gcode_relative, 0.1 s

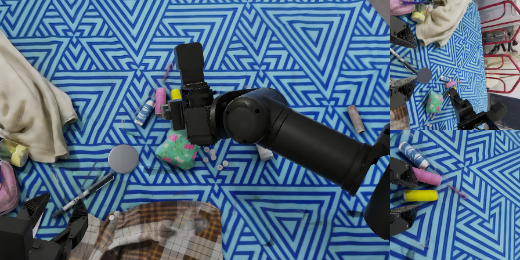R 594 1 18, 47 6 -88, -6 -99 -10, 30. L 413 248 184, 74 -35 -57, -42 -91 0, 50. Camera 160 86 1098, 33 -9 -94, -27 -96 0

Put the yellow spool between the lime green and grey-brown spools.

T1 G91 G1 X0.1 Y-0.8 Z0.0 A0.1 B0.0 C-0.1 S8.1
